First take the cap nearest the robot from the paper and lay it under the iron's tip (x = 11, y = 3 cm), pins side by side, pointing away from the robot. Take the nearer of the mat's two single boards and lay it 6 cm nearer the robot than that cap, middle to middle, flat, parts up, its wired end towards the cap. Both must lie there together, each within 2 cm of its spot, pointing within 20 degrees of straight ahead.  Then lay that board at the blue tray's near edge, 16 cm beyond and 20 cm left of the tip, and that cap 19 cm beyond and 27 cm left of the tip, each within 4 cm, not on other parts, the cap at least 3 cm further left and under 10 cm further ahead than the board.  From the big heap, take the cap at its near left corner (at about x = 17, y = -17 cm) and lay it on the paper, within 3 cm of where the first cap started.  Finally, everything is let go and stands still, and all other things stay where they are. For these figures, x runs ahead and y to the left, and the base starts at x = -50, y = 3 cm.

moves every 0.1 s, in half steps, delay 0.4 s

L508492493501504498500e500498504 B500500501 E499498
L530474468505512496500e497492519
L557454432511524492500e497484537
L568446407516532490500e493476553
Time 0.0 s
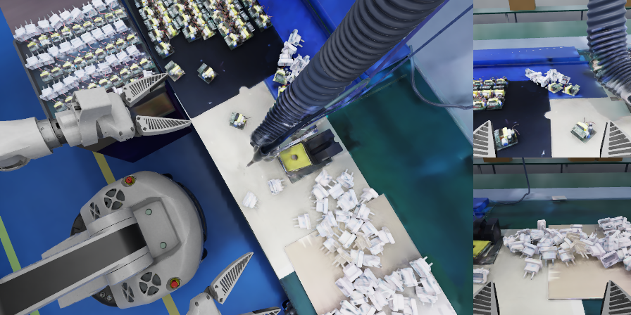C582 R517647202580546540545500411119e373623141 L466640308579544543546503411119e323622246 E500533

L566458379515540492500e489468566
L549486364513544496500e485458573
L525522362511546501500e479452577
L492560375506542505500e475448575
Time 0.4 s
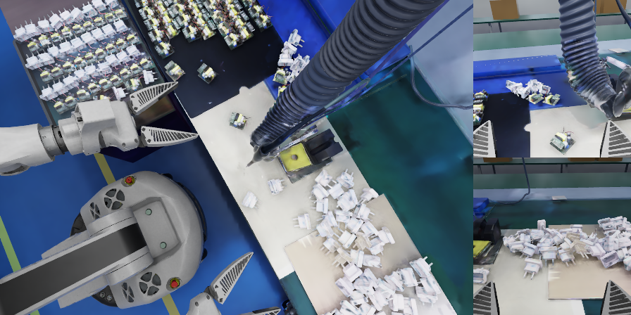C582 R517647202580546540545500411119e373623141 L478633289588537528528507404119e322618253 E500533

L462592398503536513500e470444572
L438616432500528518500e469442565
L422618469496520521500e468444558
L413612498494512520500e467448548
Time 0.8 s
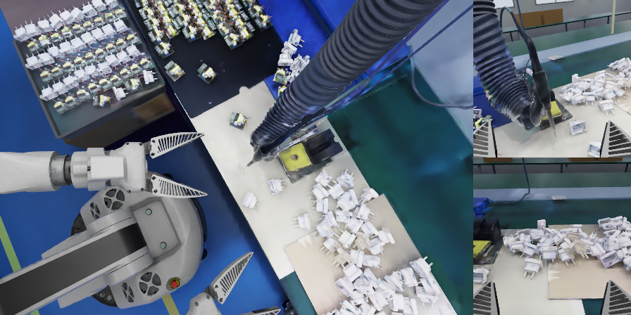C582 R517647202580546540545500411119e373623141 L483638259593537502498511401119e319611265 E500533

L418596515493506519500e471456539
L434570525493502514500e477466528
L461538523496500507500e485478517
L486512513e494490508
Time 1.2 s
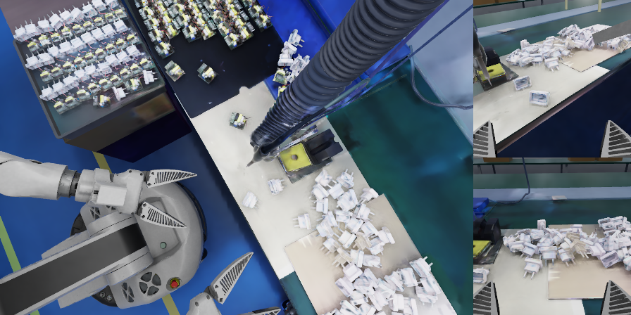C582 R517647202580546540545500411119e373623141 L465666247584551484479504402119e313600277 E500533

L498498504
hold
hold
hold
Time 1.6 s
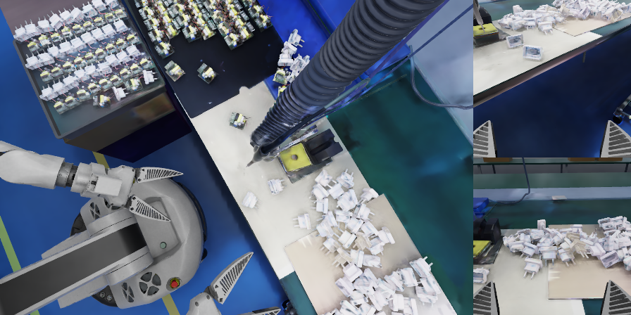C582 R517647202580546540545500411119e373623141 L458674250581555482478500402119e310596280 E500533

hold
hold
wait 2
B505502496
B509503492
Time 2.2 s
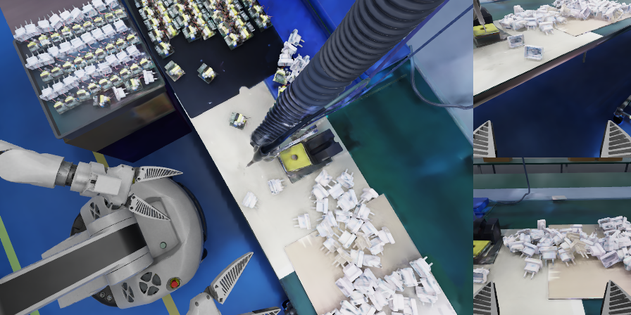C582 R517647202580546540545500411119e373623142 L458674249581555482478500402119e311596281 E500533

B514505489
B518506487
B520508486
B521508486
B521509486
B521509486
B521509486
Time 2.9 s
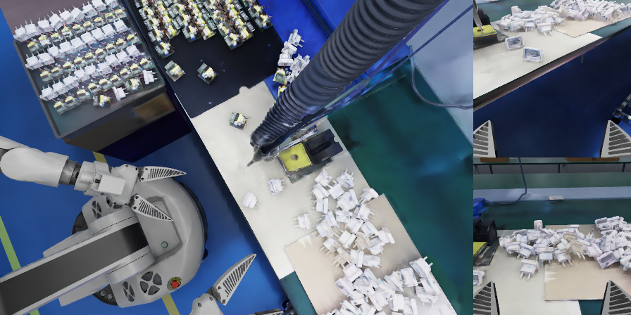C582 R520647201581546538543500409119e375623144 L462674250581555480476500403119e315596284 E500533

B521509486
B521509486
B521509487
B520509487
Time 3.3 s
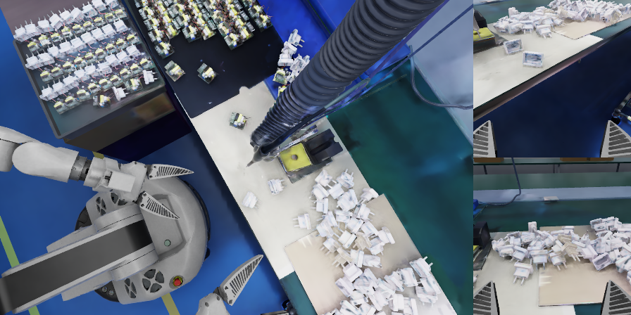C582 R523647200582546535540500408119e376623147 L467674251580555477473500404119e321596290 E500533

B520509487
B520508486
B520508486
B521508486
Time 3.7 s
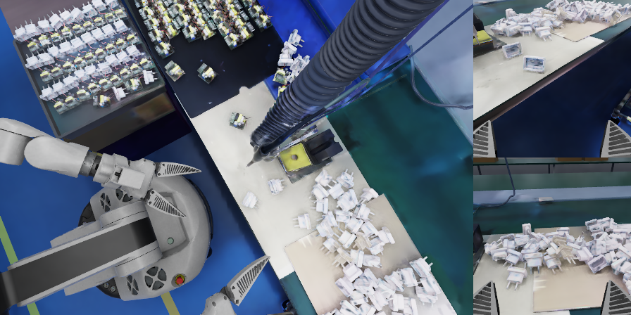C582 R526647199582546533538500407119e378623151 L471674252580555475471500404119e326596294 E500533

B521509486
B521509486
B521509486
B521509486
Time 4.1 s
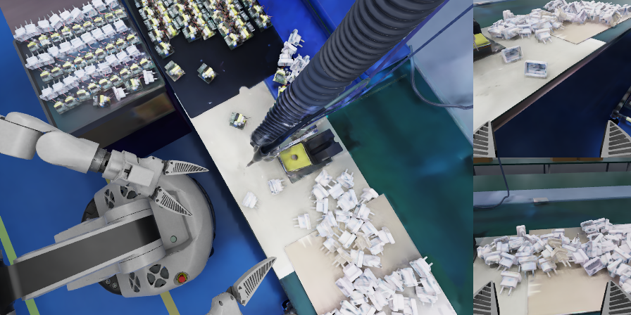C582 R530647198584546531535500406119e380623154 L476674252579555473468500405119e333596300 E500533

B520509486
B520509486
B520509486
B520509486
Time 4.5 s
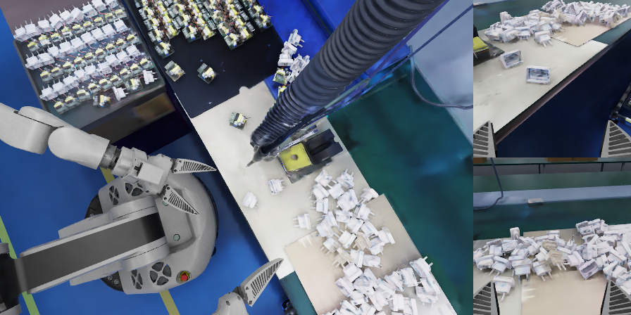C582 R533647198584546529532500405119e382623157 L481674253578555471465500406119e338596304 E500533

B521509486
B521509486
B521509486
B521509486
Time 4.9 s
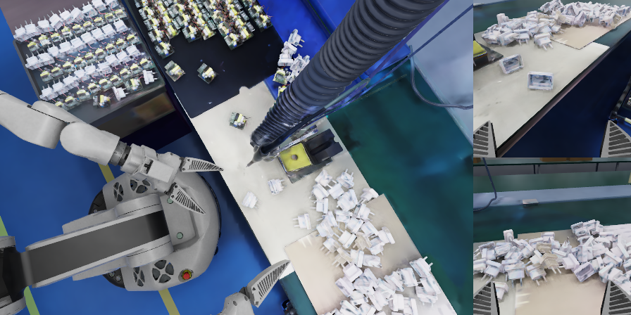C582 R536647197585546526529500404119e385623161 L486674253577555469462500407119e345596308 E500533

B520509486
B520509486
B520509486
B520509486
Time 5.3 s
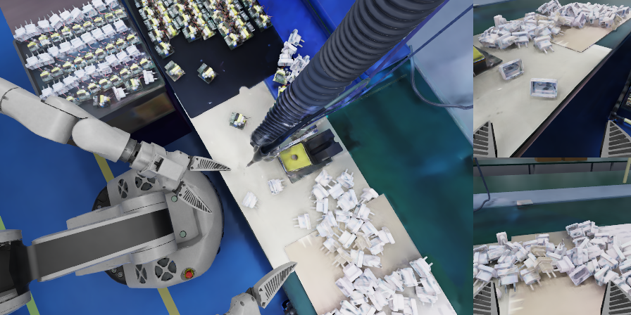C582 R540647195586546524527500404119e387623164 L491674254576555466460500408119e352596313 E500533

B520509486
B520509486
B521509486
B516507490
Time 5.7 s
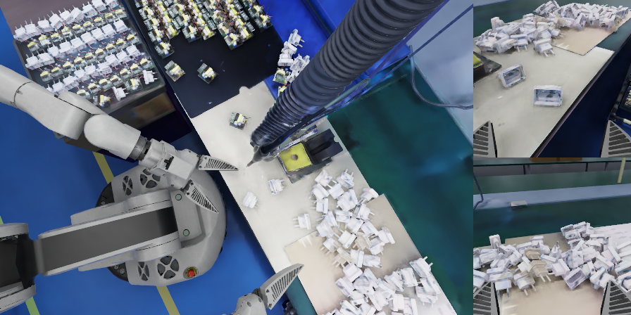C582 R543647194587546521523500403119e390623168 L496674254575555464457500410119e359596317 E500533

B511506495
B507504498
B504504499
hold
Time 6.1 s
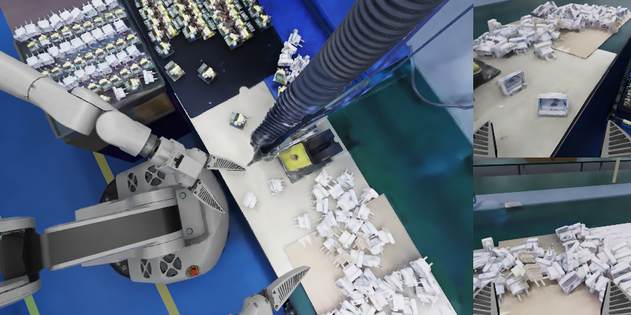C582 R546647193587546519521500402119e392623170 L501674254574555462455500411119e364596320 E500533

hold
hold
hold
L516500485500502500492
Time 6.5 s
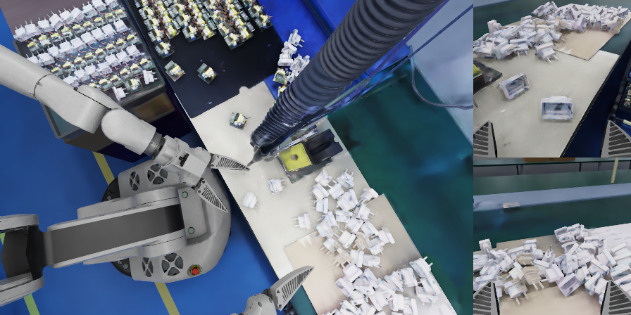C582 R547647193587546518521500402119e393623171 L502674254574555462454500411119e368596321 E500533

L533500472500504500492
L540504466502504500484
L537506469502502500484
L525506479500502500484
L519508486500502500484
L519510488502502500484
L513504488500502500484
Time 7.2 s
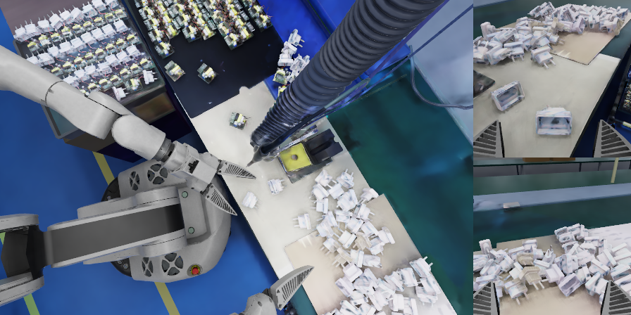C582 R547647193587546518521500402119e393623171 L509674249574555461453500412095e373597317 E500533

L505498495500500498484
L502500498500500498484
L500502500500500500484
L500502500502500500484
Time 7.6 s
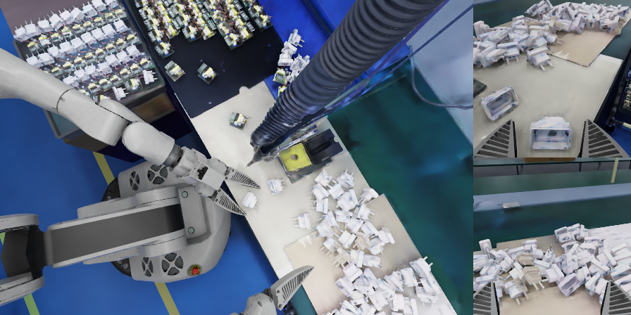C582 R547647193587546518521500402119e393623171 L512676246573555460452500412068e377598315 E500533

L498502500502502500484
L498502500500500500484
L500494502500500500492
L500486502500500500492
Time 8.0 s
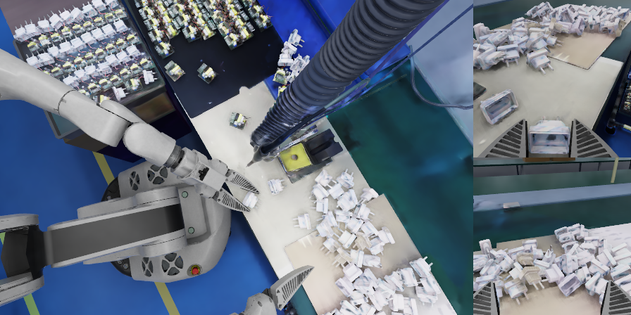C582 R547647193587546518521500402119e393623171 L512676246574555460452500412047e377598314 E500533

L500476502500500500492
L502468502
L502480502
L502492502
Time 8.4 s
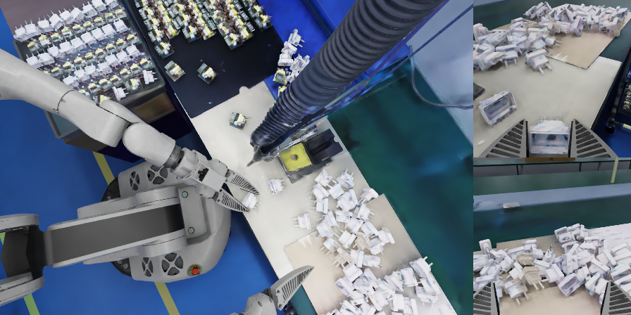C582 R547647193587546518521500402119e393623171 L512675246573555460452501412047e377597315 E500533

hold
hold
L498496508500492500490
L495496513500484500490
